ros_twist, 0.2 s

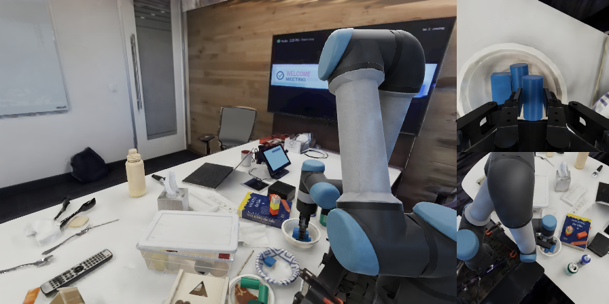R 336 -202 72, -1 -1 -100, -32 95 0, 27. Camera 91 546 662, 62 -71 -34, -75 -66 3

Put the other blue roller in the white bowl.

twist: {linear: {x: 0.000, y: 0.000, z: 0.000}, angular: {x: 0.00, y: 0.00, z: 0.00}}
gripper: {position: 0.042}
